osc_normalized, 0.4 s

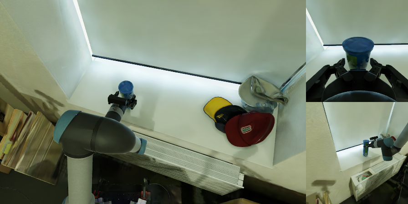R 626 -11 152, 88 -21 -42, -23 -97 -1, 85. Camera 12 -168 1257, 46 1 -89, 1 -100 0

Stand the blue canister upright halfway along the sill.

[0.042, -0.008, -0.016, 0.001, 0.005, 0.000, -0.06]
